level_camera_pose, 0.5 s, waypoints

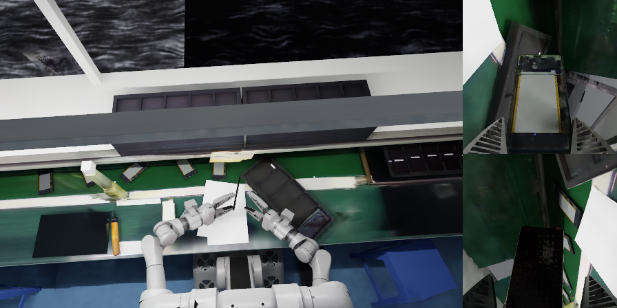R 64 1363 363, -70 23 68, -9 91 -40, 99. L -15 1343 355, 79 38 48, 12 -86 49, 72. Camera 1540, -1 91 40, 100 1 0
R516841341430523568491591460099 L496836339579538548512414549072

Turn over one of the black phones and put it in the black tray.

R510843347427521565490591460100 L496836339579538548512414549060
